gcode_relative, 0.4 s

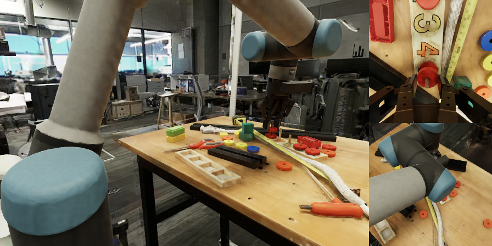R 647 62 60, 6 16 -99, -93 36 0, 33. Camera -40 -308 244, 62 75 -23, 77 -64 -3

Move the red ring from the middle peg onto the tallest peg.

G91 G1 X-0.2 Y0.3 Z-1.0 A0.0 B0.0 C0.6 S45.0
